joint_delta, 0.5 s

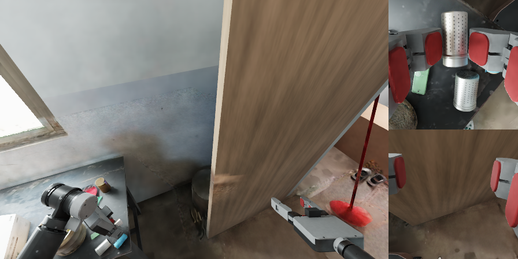R joints -143 86 -121 134 -49 -43 -145, 383 -407 158, 74 0 -67, 1 -100 1, 106. L joints -84 -102 113 -108 14 101 20, 319 363 40, 10 -2 -100, -64 -77 -4, 25. Torso joints 265. Base. Camera 78 2 892, 72 0 -70, 0 -100 0

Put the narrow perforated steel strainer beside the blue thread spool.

L505503496525497472497499 B500500500
